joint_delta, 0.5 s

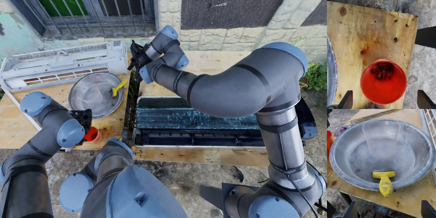R joints -49 -138 -75 -38 137 -65, 555 270 104, -32 70 -64, 91 41 -1, 87. L joints -32 -59 -151 -58 91 -226, 231 429 77, 0 3 -100, -97 -23 0, 87. Camera 77 3 761, 41 9 -91, 11 -99 -5

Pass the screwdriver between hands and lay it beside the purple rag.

R455607407374216467501 L500500500500499500501
